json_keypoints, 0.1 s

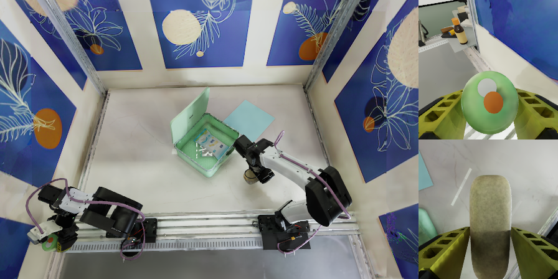R 207 -232 79, 17 -28 -94, -87 -49 -1, 62. L -62 542 113, -70 47 -54, 56 83 0, 55. Camera -154 -23 971, 50 1 -86, -3 -100 -2
{"right": {"points": [186.5, -198.2, 192.6, 242.8, -212.0, 79.8, 171.1, -252.5, 79.0]}, "left": {"points": [21.8, 485.3, 176.9, -41.1, 573.2, 112.8, -82.9, 511.3, 112.5]}}

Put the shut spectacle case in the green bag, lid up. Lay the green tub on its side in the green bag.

{"right": {"points": [186.2, -198.2, 192.6, 224.8, -222.0, 79.7, 189.0, -242.2, 79.2]}, "left": {"points": [24.8, 479.8, 178.1, -48.9, 551.5, 113.9, -69.2, 523.8, 115.5]}}
